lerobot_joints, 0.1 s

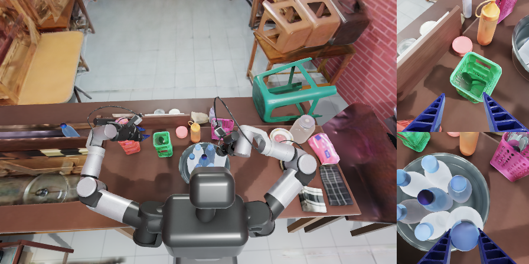R joints -92 -71 43 -123 -96 89 -47, 364 -105 308, 37 27 -89, 58 -81 -1, 33. L joints -56 86 -35 -76 121 66 138, 504 319 272, 46 -56 -70, -77 -63 0, 51. Camera -159 10 1339, 52 1 -85, -2 -100 -2
{"right_j1.pos": -91.6, "right_j2.pos": -70.8, "right_j3.pos": 43.2, "right_j4.pos": -122.5, "right_j5.pos": -96.4, "right_j6.pos": 89.2, "right_j7.pos": -47.0, "right_grip.pos": 32, "left_j1.pos": -56.2, "left_j2.pos": 86.2, "left_j3.pos": -34.6, "left_j4.pos": -76.2, "left_j5.pos": 121.4, "left_j6.pos": 66.4, "left_j7.pos": 137.8, "left_grip.pos": 50}

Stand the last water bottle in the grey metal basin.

{"right_j1.pos": -89.2, "right_j2.pos": -67.4, "right_j3.pos": 47.3, "right_j4.pos": -125.0, "right_j5.pos": -90.6, "right_j6.pos": 86.4, "right_j7.pos": -43.8, "right_grip.pos": 14, "left_j1.pos": -56.2, "left_j2.pos": 86.2, "left_j3.pos": -34.6, "left_j4.pos": -76.2, "left_j5.pos": 121.4, "left_j6.pos": 66.4, "left_j7.pos": 137.8, "left_grip.pos": 50}
